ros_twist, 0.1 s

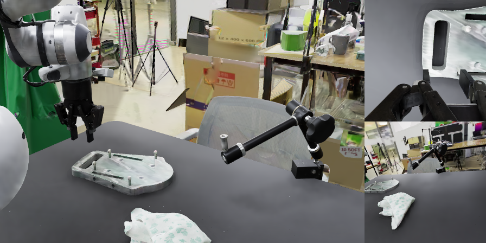R 533 457 106, -1 -2 -100, 35 -93 2, 42. Camera -78 -411 566, 71 60 -38, 64 -77 0

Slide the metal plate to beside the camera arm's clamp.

twist: {linear: {x: 0.000, y: 0.012, z: -0.010}, angular: {x: 0.00, y: 0.00, z: 0.00}}
gripper: {position: 0.042}
